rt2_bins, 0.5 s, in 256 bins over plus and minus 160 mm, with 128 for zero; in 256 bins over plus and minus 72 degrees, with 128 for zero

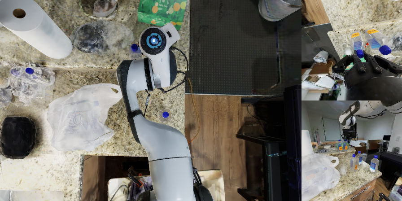R 769 7 285, 32 -9 -94, 27 96 0, 31. Camera 449 68 1091, 11 -3 -99, -9 -100 2

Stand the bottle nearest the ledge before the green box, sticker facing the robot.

0 127 128 127 128 128 128 254
